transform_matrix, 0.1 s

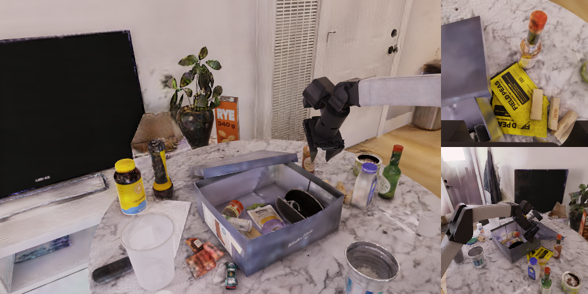R 542 -121 154, 43 -39 -82, -65 -76 2, 42. Camera 181 599 586, 66 -60 -45, -69 -72 -4
matrix: 0.627 -0.651 0.429 0.542 -0.524 -0.759 -0.386 -0.121 0.577 0.018 -0.817 0.154; gripper: 0.042

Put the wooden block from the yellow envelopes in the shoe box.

matrix: 0.555 -0.721 0.415 0.533 -0.583 -0.693 -0.425 -0.164 0.594 -0.007 -0.805 0.146; gripper: 0.041
